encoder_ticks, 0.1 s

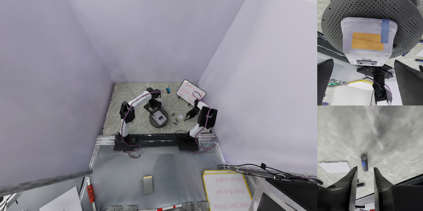R joints -16 99 57 -54 -3 40, 232 -337 32, -9 9 -99, -83 -56 2, 24. L joints -40 117 108 -84 9 -85, 245 17 149, -15 -8 -99, 70 -71 -4, 96. Camera -160 12 972, 50 -3 -87, 1 -100 3
1865,3179,2694,1436,2010,2501,24,1590,3382,3271,1090,2151,1080,96

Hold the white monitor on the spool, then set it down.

1854,3198,2714,1429,1995,2478,24,1589,3381,3229,1143,2183,1103,96
